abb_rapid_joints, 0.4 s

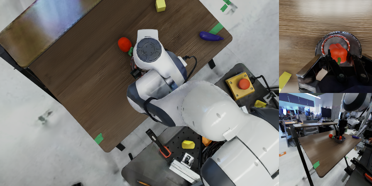R joints 2 31 -3 -124 2 155 -7, 555 -8 42, 0 0 -100, -9 100 0, 42. Camera 457 107 1414, 3 -2 -100, -65 -76 0
MoveAbsJ [1.9,31.3,-2.7,-124.2,2.0,155.4,-7.1], vmax, fine, tool0;
g_MoveTo 42.5;

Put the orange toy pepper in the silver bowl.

MoveAbsJ [2.0,31.2,-2.8,-124.6,2.1,155.5,-6.7], vmax, fine, tool0;
g_MoveTo 60.0;
